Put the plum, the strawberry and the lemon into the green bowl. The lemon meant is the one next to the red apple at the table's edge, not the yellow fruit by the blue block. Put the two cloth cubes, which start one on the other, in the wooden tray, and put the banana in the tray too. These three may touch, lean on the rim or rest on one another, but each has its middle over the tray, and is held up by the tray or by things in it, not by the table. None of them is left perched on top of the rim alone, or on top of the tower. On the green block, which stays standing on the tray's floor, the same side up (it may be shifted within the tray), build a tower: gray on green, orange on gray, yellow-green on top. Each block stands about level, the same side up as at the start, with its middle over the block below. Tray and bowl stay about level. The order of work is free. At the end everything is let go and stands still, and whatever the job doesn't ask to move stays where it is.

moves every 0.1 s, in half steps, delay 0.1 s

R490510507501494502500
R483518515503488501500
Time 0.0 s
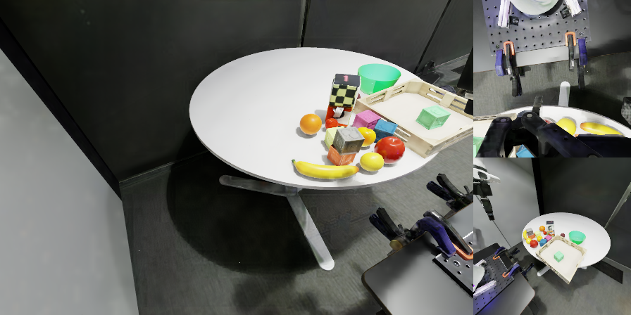C545 R596556323516597483405511471088e651456242

R466534527503478503500
R456546533504470505500
R446558540504464505500
R442564546504460505500
R455550536503468503500
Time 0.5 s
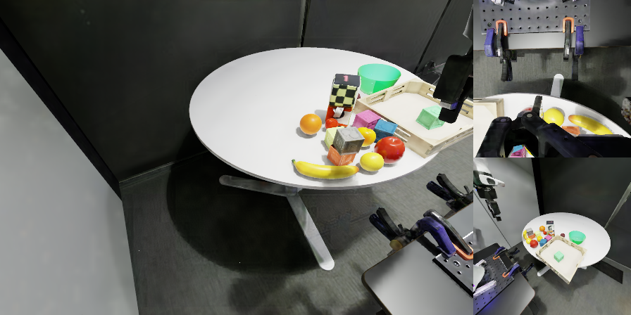C545 R589562328515598487409508459088e648453247

R451550538503466503500
R445550543504462505500
R453536537504470505500
R450542539504468505500
R444548546504464505500
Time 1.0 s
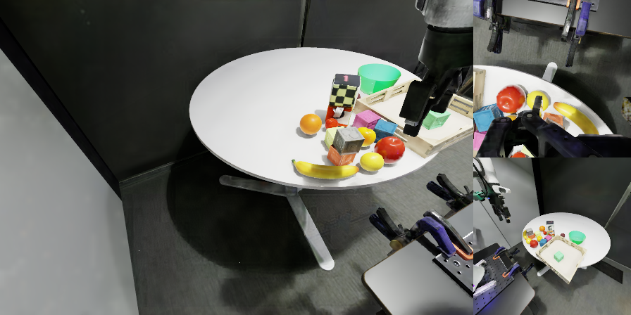C545 R580573335513599493420506441088e641450260

R453538537504470505500
R448544539503468505500
R443550544503464505500
R451540538503470505500
R445546538501468506500
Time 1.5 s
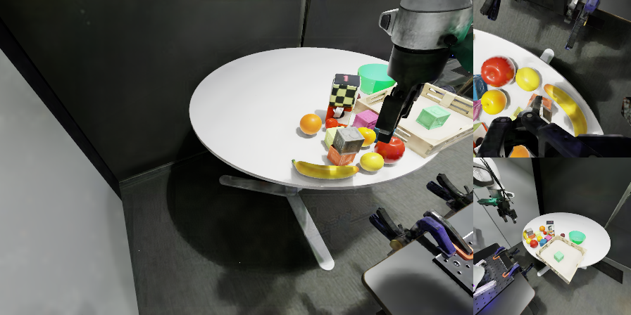C545 R572581341510599497432505426088e634448271

R440550543501464506500
R450540536501470506500
R446546540501468506500
R443550544502464508500
R450540539503470505500
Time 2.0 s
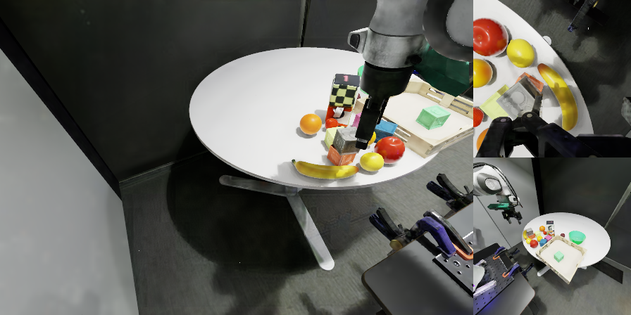C545 R564589347506600499447503415088e626450283

R451540538501472506500
R455538536501472506500
R458534537501474506500
R463530535501476506500
R476520529502484504500
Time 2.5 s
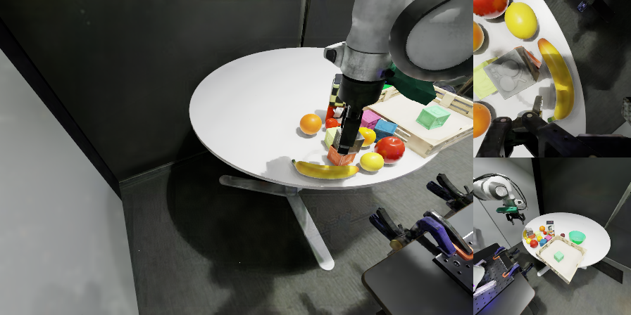C545 R556596352503600499461500408088e620452293

R479516527502486504500
R483512525503488503500
R485512525503488503500
R485512525503488503500
R487512524502488504500
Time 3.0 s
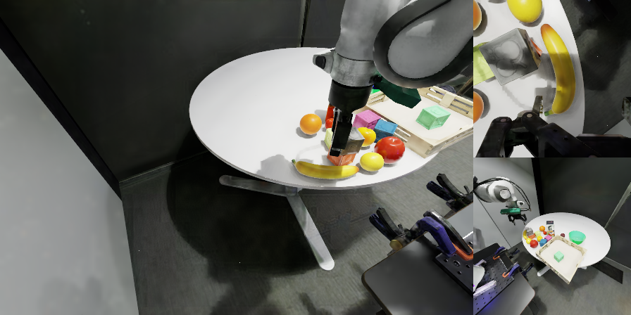C545 R553599354501600499467500406088e618454297

R487512524502488504500
R487510524502490504500
R489506520503492501500
R493502519
R496500515
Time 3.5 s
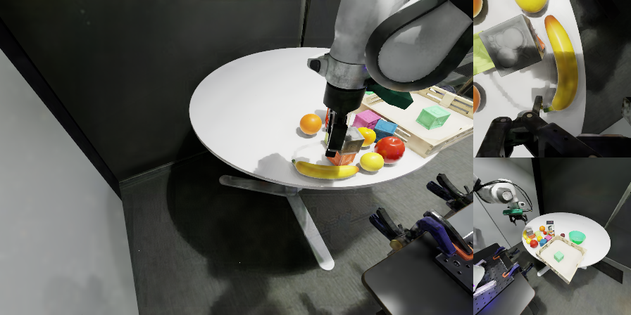C545 R551601355501600499471499404088e616455300

R500498513
R499498512
R499498512
R501498511
R500500509
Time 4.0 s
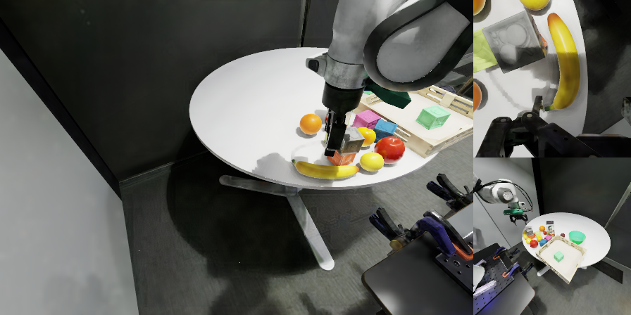C545 R551601356501600500472500404088e616456300

R500500504
hold
hold
hold
R497522499500502500478
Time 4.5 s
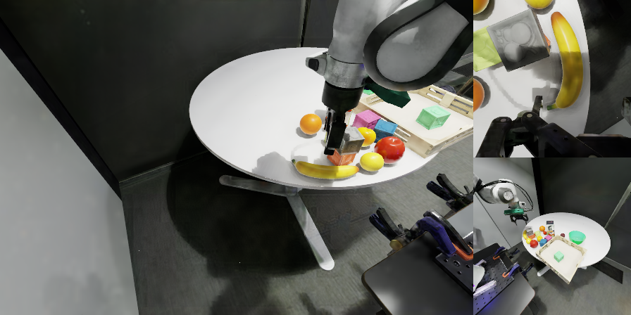C545 R551601357500600500473500404088e615456302

R496542500500502500478
R493572499498504501481
R490590498498506501490
R488588497498506501500
R488582497500506500500
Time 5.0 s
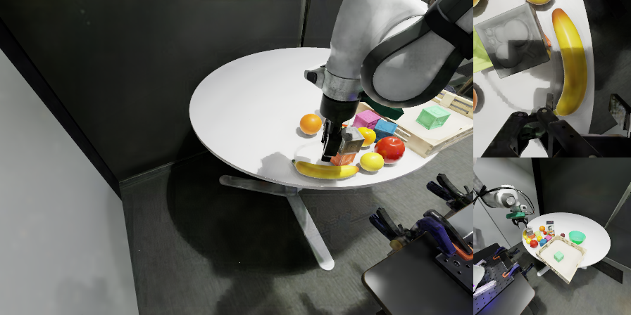C545 R551611357500600500474500404066e612460307

R486568498499506498500
R488556499499506498500
R489546501502506499500
R491532500502506499500
R493526499502506499500
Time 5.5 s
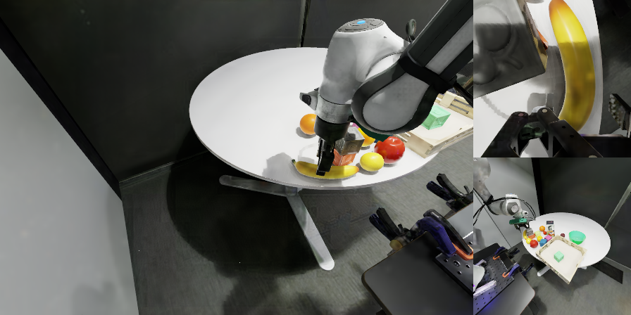C545 R550622357500600500473500404066e606466314

R493520499
R493518499
R495520498
R497520497
R497520497
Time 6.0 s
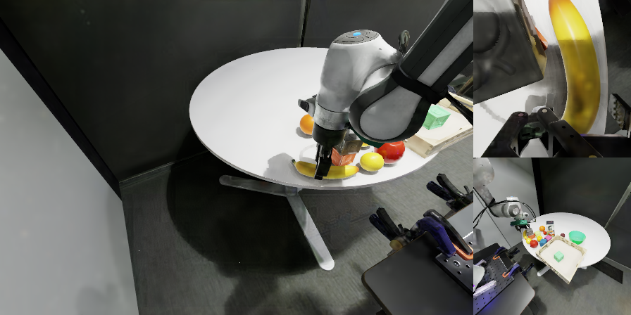C545 R550626357500600500473500404066e604469316

R497514497
R496508500
R496502500
R497498497
R497498497
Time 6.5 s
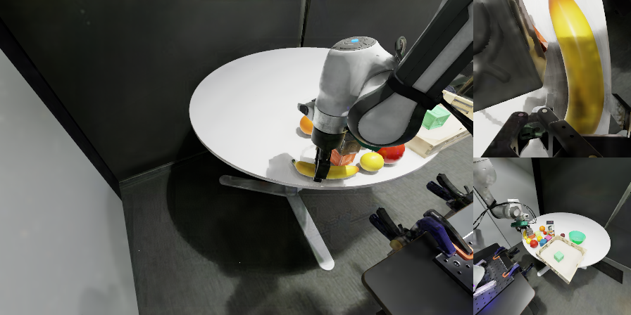C545 R550628357500600500473500404066e603470317

R498498496
R498498496
hold
hold
hold
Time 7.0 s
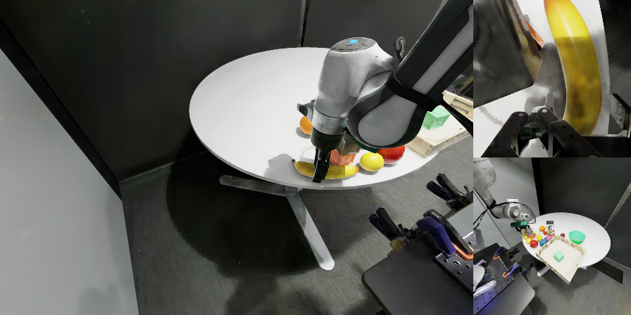C545 R549628357500600500471500404066e602470317

hold
hold
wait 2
R500496500500500500460
R500496500500500500460
R500496500500500500460
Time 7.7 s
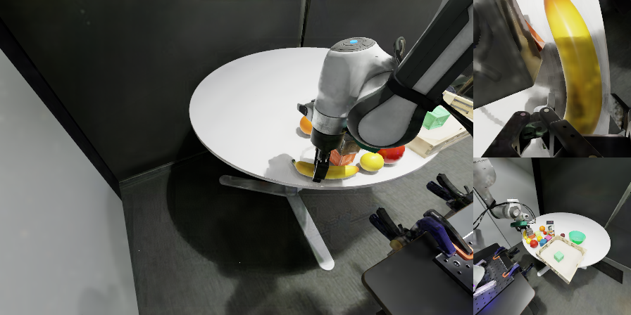C545 R549628357500600500471500404053e602470317

R500496500500500500460
R500498500500500500460
R502498499500500500465
R502498499500500500466
R502498499500500500467
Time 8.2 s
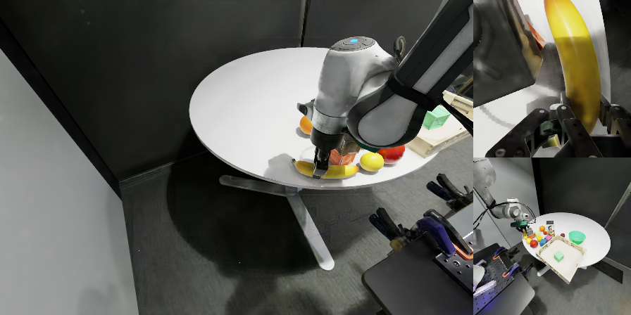C545 R549628357500600500471500404034e602470316

R501500497500500500467
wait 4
R501500497
hold
hold
hold
R502484499
R500470500
R500444500
R501424497
R507400497
R514382496
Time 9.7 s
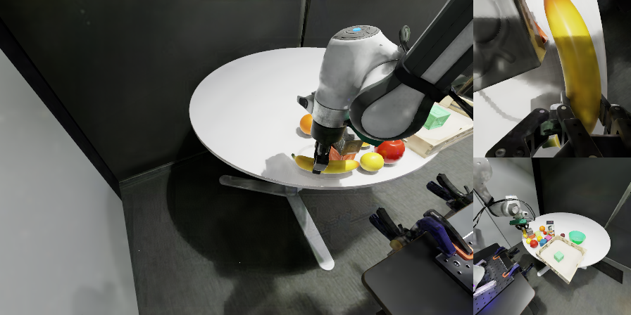C545 R548620358500600502471502404033e606465312

R530380499496504500490
R545384501496504500490
R565398508496506500490
R581410513496510500490
R591430516496512500490
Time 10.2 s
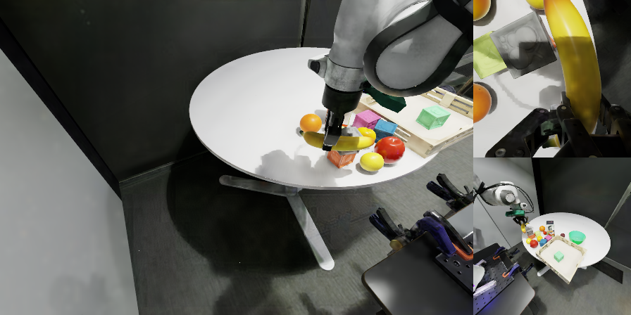C545 R555600361500600502465502406033e617456301

R592444519496512500490
R591454522496512500490
R590464524496512502490
R590472529496514502490
R591476531496514502490
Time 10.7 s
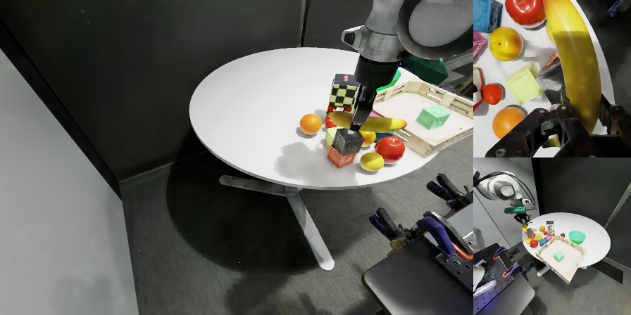C545 R572592366501600502455502411033e625451293

R566484520495508503490
R564488524495508503490
R565490527495510503490
R575492534496512502490
R561494527497510503490
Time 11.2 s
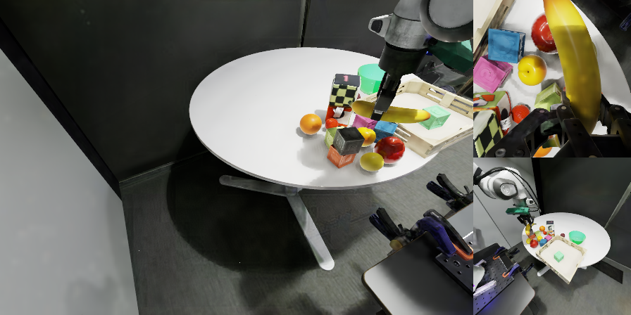C545 R586590372501600502447502415033e629450291

R563496531497510503490
R564498534497510503490
R574500541497512503490
R558500535497508503490
R558504539497508503490
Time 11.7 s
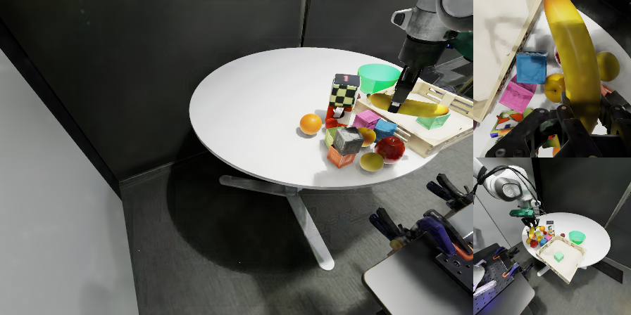C545 R600590378501600501440502420033e631450292

R558508546497510503490
R565510556497512503490
R552512551497508503490
R554516559497510503490
R555522563497510503490
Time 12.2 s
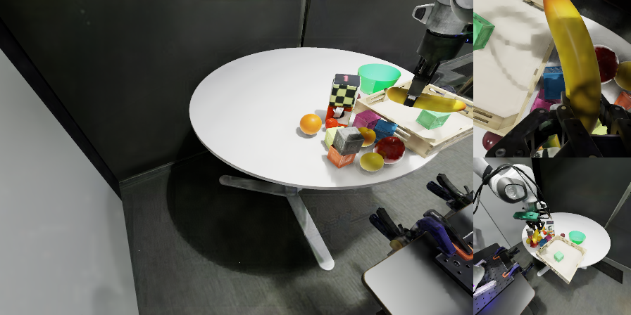C545 R612590383501600501433502426033e633451294

R564524572497512503490
R548522562497508503490
R551526567497510503490
R552528571497510503490
R561532575497512503490
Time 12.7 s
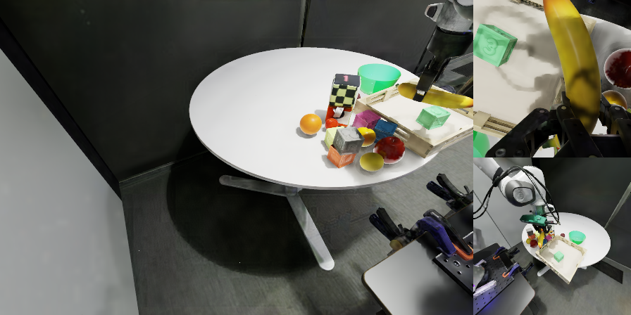C545 R623593391502600501427502432033e634453301

R550528565497508503490
R551532567497508503490
R552534571500510504490
R560536578500512504490
R549532568500508504490
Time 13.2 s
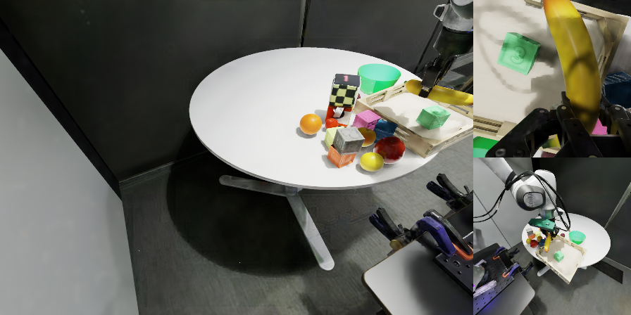C545 R634596400502600501421502439033e635456309

R550536571499508503490
R552540575499510503490
R558544583499512503490
R545538569497508503490
R549544572497510503490
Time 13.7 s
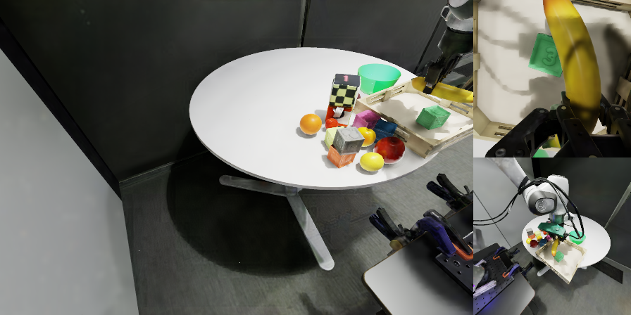C545 R644600410502600501416503446033e637461318

R549548574498510505490
R556550578498512505490
R543544566495508504490
R543550566495508504490
R543556570495508504490
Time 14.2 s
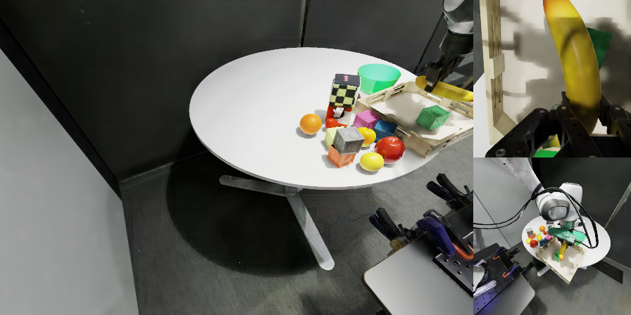C545 R653605420502600502412503453033e639468327

R547562573496510506490
R542572567495508504490
R534576555495506504490
R520568544495504504490
R508564532496502506490
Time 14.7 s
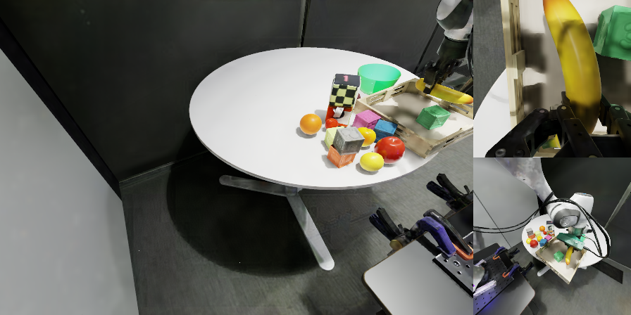C545 R660614428502600501409503458033e641476336

R502556523
R499550518
R499544516
R499540516
R499540516
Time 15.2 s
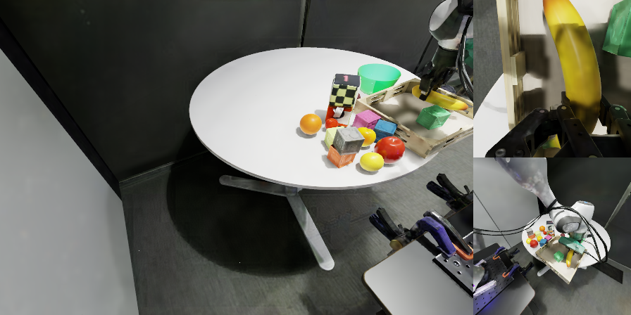C545 R661620429502600499409502459033e641481340

R497536517
R497534517503498505490
R497534517503498505490
R497530517503498505490
R497530517503498505490
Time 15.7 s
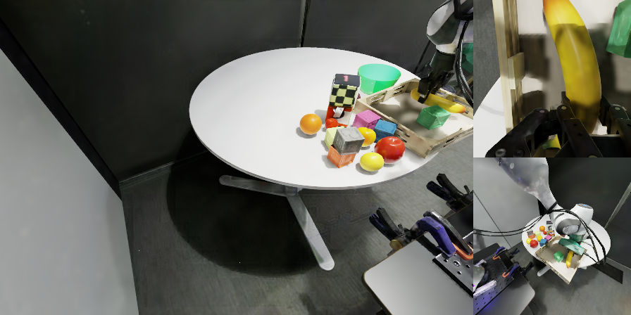C545 R661623429503600499409502459033e641482341

R496526515503498505490
R496524515503498505490
R496522515501498506490
R496520515501498506490
R496520515501498506490
R495520513501498506490
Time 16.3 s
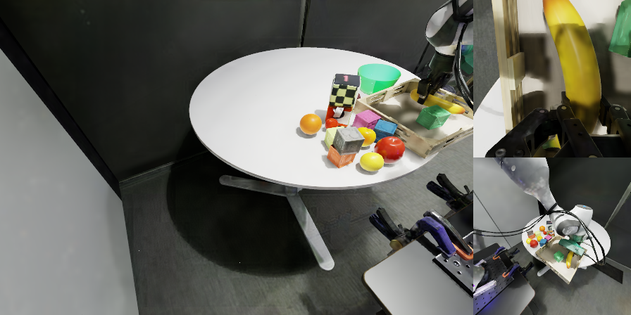C545 R661624430502600500409502459033e642484342

R496520511
R497514508
R499508507
hold
hold
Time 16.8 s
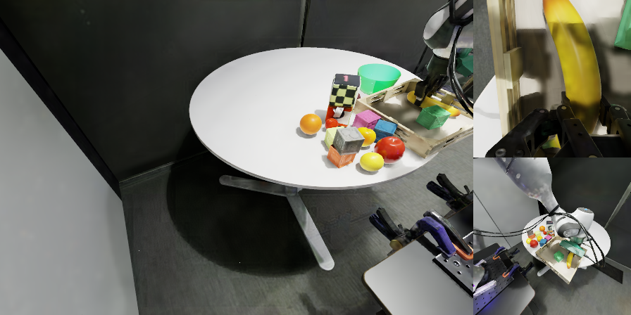C545 R661627432500600500409500458033e643486343

R499496498
R500496496
R499498494
R499498494
R499498494
R499498494
R499498494
R499498494
R499496494500500500517
R499496494500500500517
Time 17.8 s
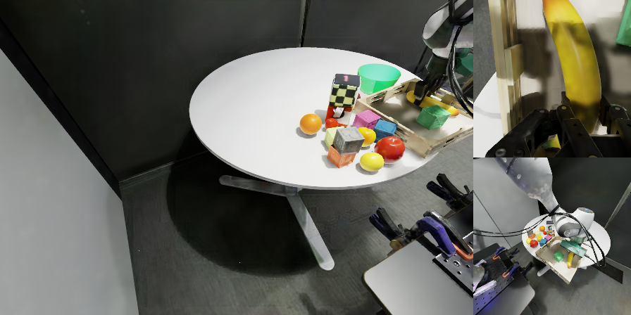C545 R661627432500600500409500458033e643486343

R500496496500500500517
R500496496500500500510
R498480496
R497466497
R487444495500496500500
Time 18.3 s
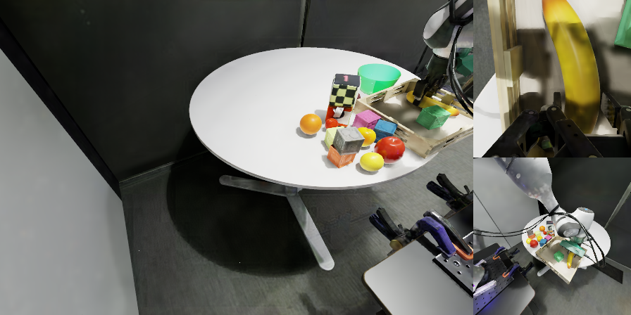C545 R661625432500600500409500458050e642484342

R477428493500494500500
R450412488497486499538
R428402482497480499538
R403402476498472496535
R388404472498468496526
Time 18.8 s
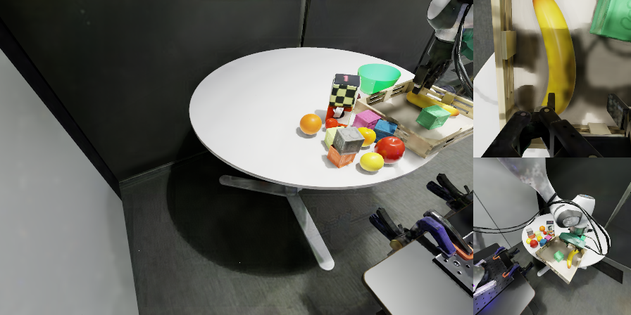C545 R651611432498600501413499451071e640477336

R394422470498468496517
R405438471498470496508
R419452473498472496500
R451470481497480495500
R451474485499480494500
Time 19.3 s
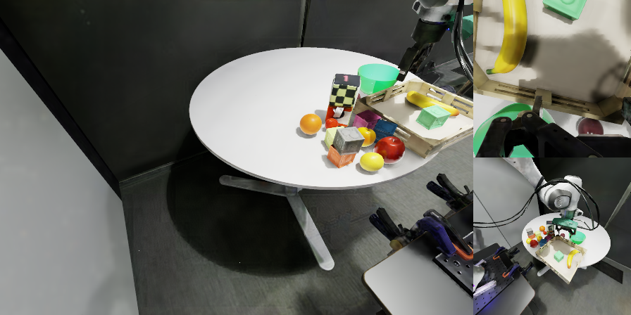C545 R631598428498600500423498436088e634468328

R445472486499478494500
R430468486500476496500
R444474488500482496500
R442474489500480496500
R440474488500478496500
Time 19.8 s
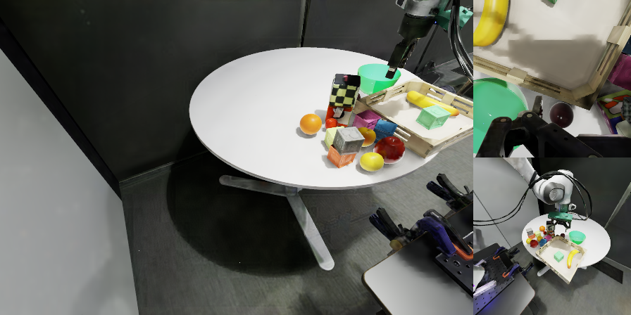C545 R618594425498600500431499427088e631466324

R429472489500476496500
R446478492500480496500
R441478492500480496500
R438478493500478496500
R428476491499474494500
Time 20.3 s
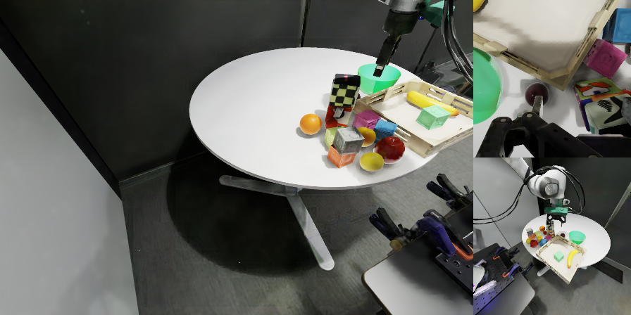C545 R606590423498600500441498420088e629464322

R444480497499480494500
R444480502502482495500
R450482506502482495500
R452484506502482495500
R458486508500484496500
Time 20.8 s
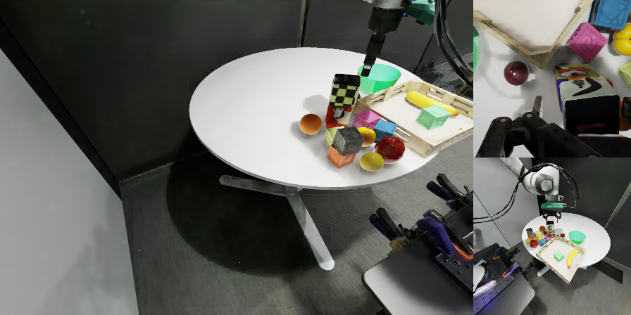C545 R592587419498600500452499412088e626463320

R467488511500488496500
R475490514500490496500
R480492514502492495500
R483492515502492495500
R483494515502492495500
